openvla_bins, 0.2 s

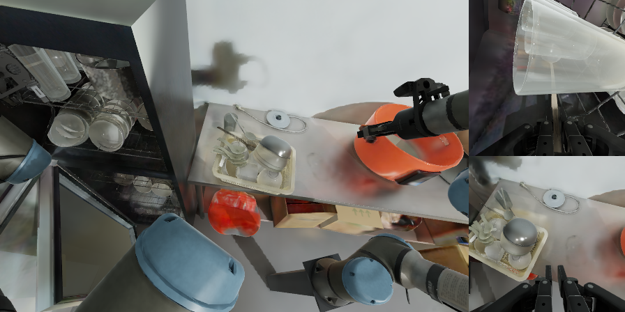R 400 -68 575, -20 7 98, 97 -12 21, 12. L -568 -200 456, -51 -44 74, 25 75 61, 11. Camera 838, 10 -56 -82

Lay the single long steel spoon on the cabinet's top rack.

128 128 128 128 128 128 36 128 128 129 128 128 128 75
